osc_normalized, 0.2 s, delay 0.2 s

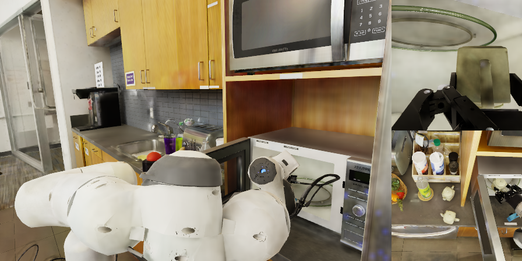R 633 -208 139, 89 23 -39, -25 97 1, 65. Camera -231 -559 504, 74 65 -19, 65 -76 -4

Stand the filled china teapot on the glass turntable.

[0.089, 0.046, -0.013, 0.012, -0.003, -0.051, 0.41]
